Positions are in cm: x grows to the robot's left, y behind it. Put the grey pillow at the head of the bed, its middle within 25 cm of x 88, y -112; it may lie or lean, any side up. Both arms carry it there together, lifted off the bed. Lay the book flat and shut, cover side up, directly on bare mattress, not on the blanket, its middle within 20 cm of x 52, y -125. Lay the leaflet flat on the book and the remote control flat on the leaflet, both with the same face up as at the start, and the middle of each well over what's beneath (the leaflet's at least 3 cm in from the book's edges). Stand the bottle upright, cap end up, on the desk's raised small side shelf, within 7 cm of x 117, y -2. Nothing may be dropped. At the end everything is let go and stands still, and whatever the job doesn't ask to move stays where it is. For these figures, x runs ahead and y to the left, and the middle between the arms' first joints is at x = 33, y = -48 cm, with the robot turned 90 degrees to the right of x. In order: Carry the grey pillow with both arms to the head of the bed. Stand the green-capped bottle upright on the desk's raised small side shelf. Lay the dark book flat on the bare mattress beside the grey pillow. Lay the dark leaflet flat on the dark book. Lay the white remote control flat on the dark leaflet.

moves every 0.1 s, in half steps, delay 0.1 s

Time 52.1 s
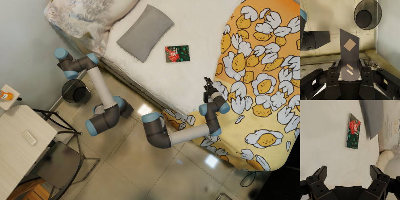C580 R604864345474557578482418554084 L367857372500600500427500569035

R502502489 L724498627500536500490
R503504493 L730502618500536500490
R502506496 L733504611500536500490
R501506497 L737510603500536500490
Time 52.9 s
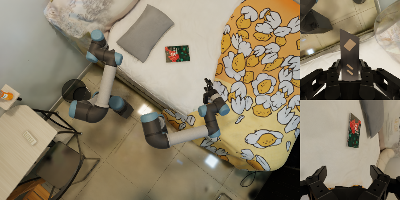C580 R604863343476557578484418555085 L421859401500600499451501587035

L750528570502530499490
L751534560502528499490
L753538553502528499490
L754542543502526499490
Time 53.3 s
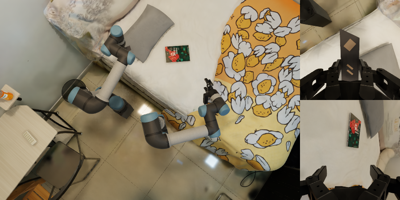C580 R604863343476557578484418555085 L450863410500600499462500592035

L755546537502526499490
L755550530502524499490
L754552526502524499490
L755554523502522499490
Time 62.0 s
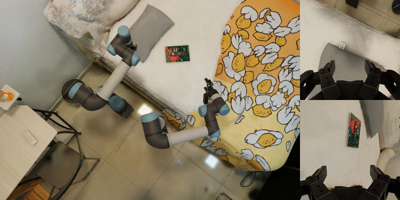C580 R604863343476557578483418555085 L455862410502600501401502517060

L233466417498366501500
L235470409498362501500
L240476398500358500500
L243482389499352498500
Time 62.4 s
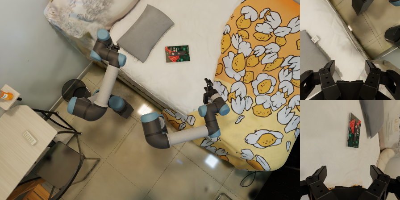C580 R604863343476557578483418555085 L423858401501600502407501463060

L247488378499348498500
L252492371499344498500
L258498359499344498500
L264500350499344498500
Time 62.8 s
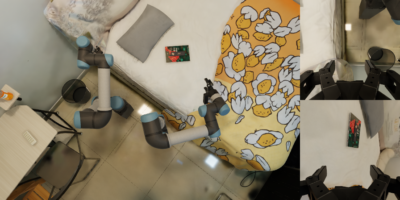C580 R604863343476557578483418555085 L392856388500600502447502415060

L272502340500346500500
L276504332500348500500
L284506322500354500500
L289508315500358500500
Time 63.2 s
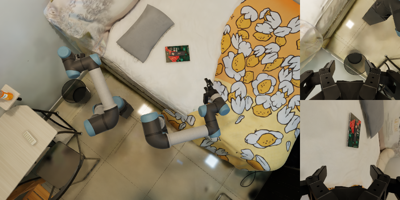C580 R604863343476557578483418555085 L364857370500600501508501400060

L297508305500364500500
L302510299500368500500
L311512291500374500500
L317514286500380500500
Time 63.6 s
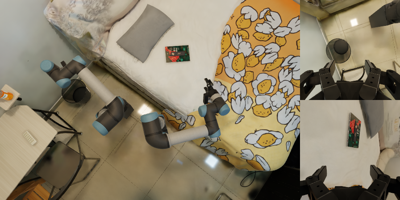C580 R604863343476557578483418555085 L340858348499600501561501421060

L324516279500384500500
L331516274500390500500
L337518270500394500506
L342518266500398500506
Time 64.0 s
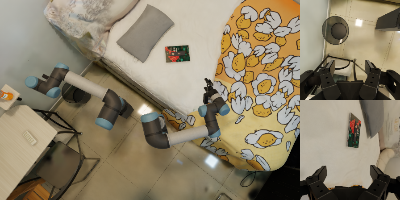C580 R604863343476557578483418555085 L318860323499600500591501459060

L347520263500400500507
L349520262500400500507
L351522260500402500505
L349522259500402500500
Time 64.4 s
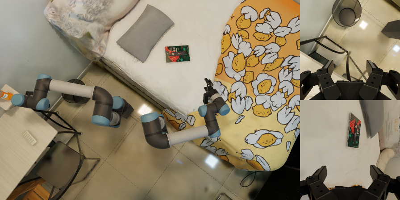C580 R604863343476557578483418555085 L302862299500600500600501495066

L351522260500402500500
L351524260500402500500
L359524269500406500500
L366522279500412500500
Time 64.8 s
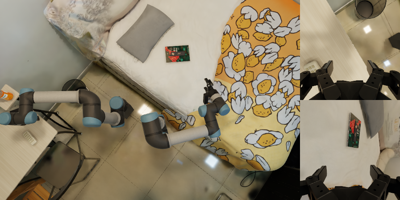C580 R604863343476557578483418555085 L281865268500600500592500539067

L393520318500428500500
L417516356500442500500
L448512404500462500500
L469506441500478500500
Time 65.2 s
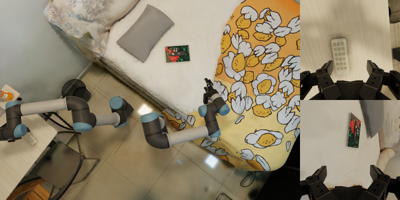C580 R604863343476557578483418555085 L267867246499600500575500566067

L484504467500488500500
L495502482500494500500
L498500490
L500500493
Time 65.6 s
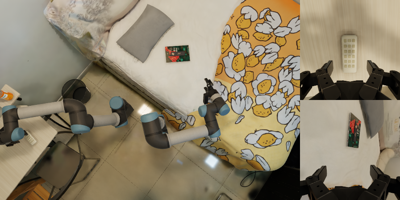C580 R604863343476557578483418555085 L264868241499600500570501571067

L501500494
L502500496
hold
hold
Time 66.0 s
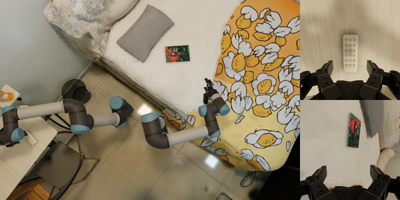C580 R604863343476557578483418555085 L264868240499600500570500572067

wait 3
L501514502
L501528502
L501558502
L501584502
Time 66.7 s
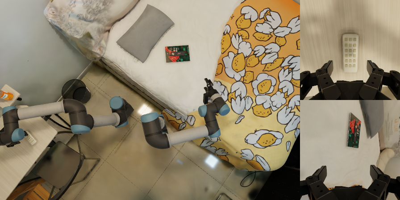C580 R604863343476557578483418555085 L264869240500600500570500572067

L501596502
L501600502
L502586503500500500494
L501570502500500500494
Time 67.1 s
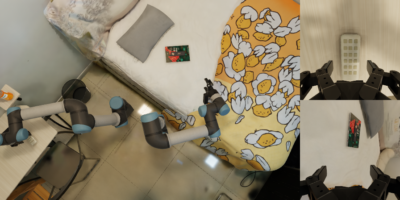C580 R604863343476557578483418555085 L264880240500600500570500572067

L501546502500500500491
L501526502500500500491
L501512502500500500490
L501504502500500500493
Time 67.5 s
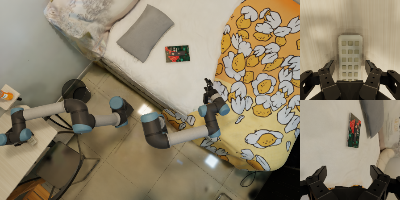C580 R604863343476557578483418555085 L264887240500600500570500572061

L501500502500500500470
L499498503500500500472
L499496503500500500460
L498498501500500500460
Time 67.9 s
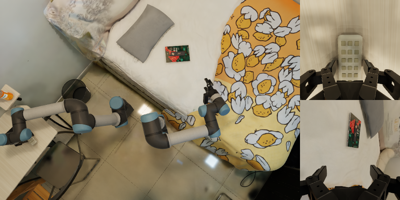C580 R604863343476557578483418555085 L265888240500600500570500572051

L498484501500500500460
L498470501500500500460
L509442506500500500460
L520418511500500500460
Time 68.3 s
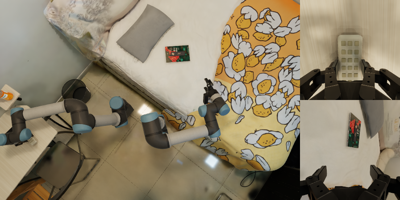C580 R604863343476557578483418555085 L265886240500600500570500572043

L541398520
L559384529
L561396528
L555412527
